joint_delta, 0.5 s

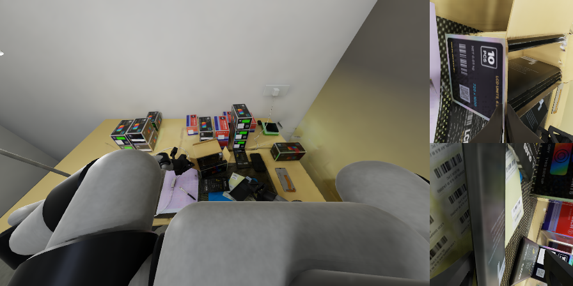R joints 11 65 -43 -108 -68 -2 17, 345 -140 50, 63 62 -47, 34 33 88, 53. L joints 1 63 -21 -108 112 36 5, 447 184 125, 42 -65 -63, 23 -60 77, 2. Torso joints 709. Base. Camera 64 58 701, 69 0 -72, 0 -100 0

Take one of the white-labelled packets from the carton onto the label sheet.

R503503499496496507504502 L500500500500500500500499 B500500500
